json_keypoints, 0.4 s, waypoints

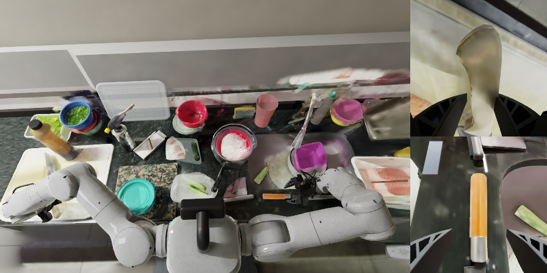R 232 -423 50, 2 58 -82, 100 -2 1, 63. L 215 728 49, 30 15 -94, -46 89 0, 39. Camera -86 -5 1136, 52 -1 -85, -2 -100 0
{"right": {"points": [228.9, -491.6, 148.2, 190.0, -421.5, 49.6, 273.4, -423.6, 50.6]}, "left": {"points": [178.7, 709.7, 161.9, 201.8, 754.4, 49.0, 228.7, 701.7, 49.2]}}

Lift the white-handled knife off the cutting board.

{"right": {"points": [229.0, -491.5, 148.3, 189.5, -421.6, 49.7, 274.0, -423.6, 50.6]}, "left": {"points": [121.6, 664.1, 274.9, 197.1, 691.6, 185.2, 206.3, 674.4, 189.9]}}
